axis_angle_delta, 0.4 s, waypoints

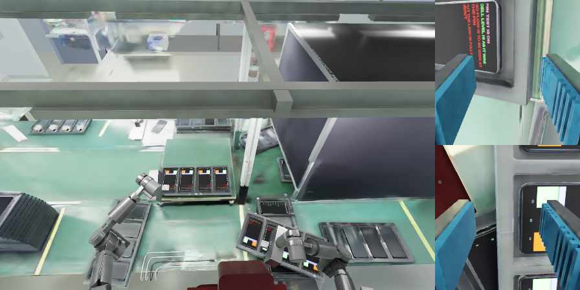R 303 -194 116, 12 12 -98, 91 -40 6, 39. L 613 320 172, 39 -10 -92, -92 0 -39, 40. Camera -55 68 1220, 69 -4 -72, -3 -100 2

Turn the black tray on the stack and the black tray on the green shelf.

right position: 0.1 0.2 -4.3; rotation: 0.17 0.73 -0.66 0.2; gripper: 3.8
left position: 0.8 0.6 -5.0; rotation: 0.66 0.71 0.23 7.0; gripper: 3.9
